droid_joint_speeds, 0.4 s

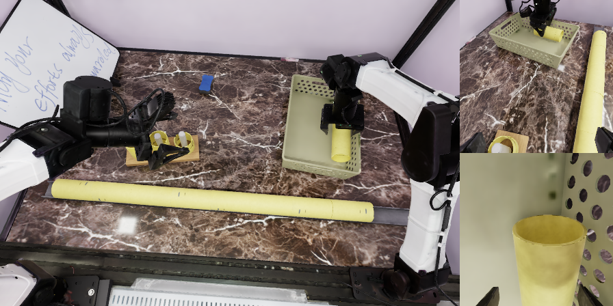R joints 17 130 108 -74 14 27, 411 -344 54, -6 -25 -97, -22 -94 25, 64. L joints -30 85 59 -10 36 22, 310 104 219, 27 -84 -47, -95 -31 1, 92. Camera 0 5 724, 45 -3 -89, -2 -100 2

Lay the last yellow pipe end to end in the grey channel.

[-0.01, 0.01, -0.09, 0.10, 0.00, -0.01, 0.29, 0.00, 0.00, 0.00, 0.00, 0.00, 0.00, 0.00]
